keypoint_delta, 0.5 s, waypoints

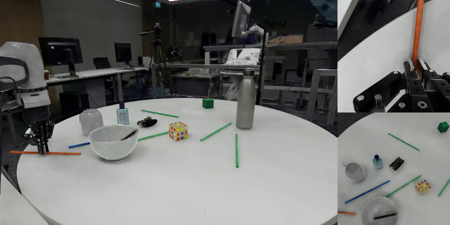R -424 312 639, 0 100 1, 9 0 100, 10. Camera 326, -1 28 96, 100 2 0

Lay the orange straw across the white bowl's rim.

R500483500501499504500499495
